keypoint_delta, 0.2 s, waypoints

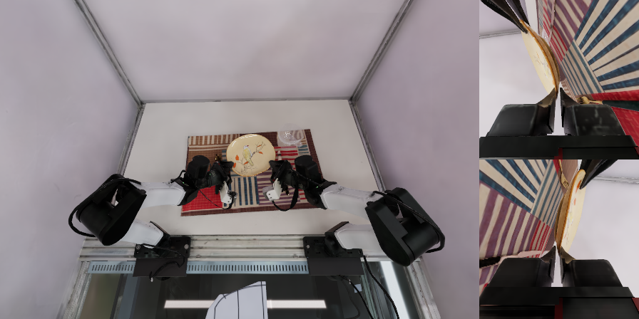R 105 753 414, -73 46 50, -38 -89 27, 6. L -57 764 418, 77 47 44, -40 88 -24, 5. Camera 860, -2 86 51, 100 3 0

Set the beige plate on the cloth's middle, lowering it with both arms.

R500500500498495502502505499 L500500500502496501498504499
